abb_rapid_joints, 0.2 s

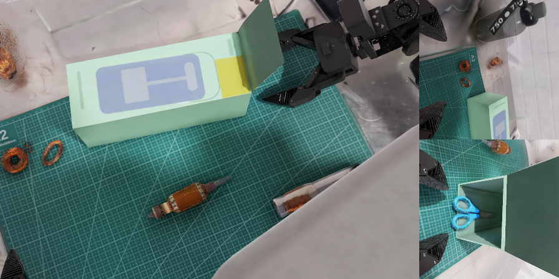R joints -10 -34 20 -82 -8 -2 67, 412 -122 19, 12 86 -49, 99 -14 0, 70. L joints 57 8 49 -160 27 48 -33, 266 341 184, 78 -21 -59, -27 -96 -1, 92. Camera 152 64 826, 23 -8 -97, -33 -94 0
T_ROB_R: MoveAbsJ [-10.3,-34.2,20.4,-81.7,-8.0,-2.4,67.5], vmax, fine, tool0;
T_ROB_R: g_MoveTo 69.8;
T_ROB_L: MoveAbsJ [56.9,7.6,49.1,-160.3,27.0,47.9,-33.2], vmax, fine, tool0;
T_ROB_L: g_MoveTo 92.4;

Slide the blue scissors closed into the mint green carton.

T_ROB_R: MoveAbsJ [-10.2,-34.4,20.2,-81.4,-8.2,-2.7,67.8], vmax, fine, tool0;
T_ROB_R: g_MoveTo 68.9;
